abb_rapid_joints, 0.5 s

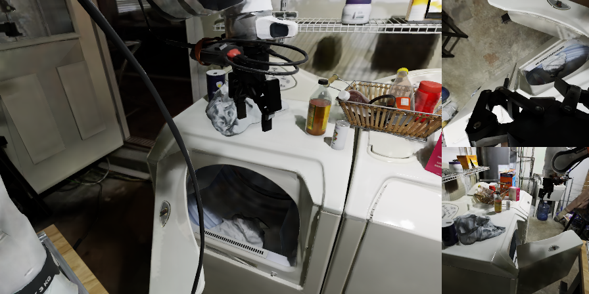R joints -8 -11 -8 -130 -10 121 9, 463 -163 195, -2 -11 -99, 34 93 -11, 89. Camera 38 -449 452, 63 57 -52, 65 -76 -3
MoveAbsJ [-8.2,-11.0,-8.0,-130.2,-9.6,120.7,9.5], vmax, fine, tool0;
g_MoveTo 89.3;

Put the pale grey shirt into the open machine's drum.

MoveAbsJ [-2.9,-3.7,-5.4,-126.4,7.2,133.1,40.7], vmax, fine, tool0;
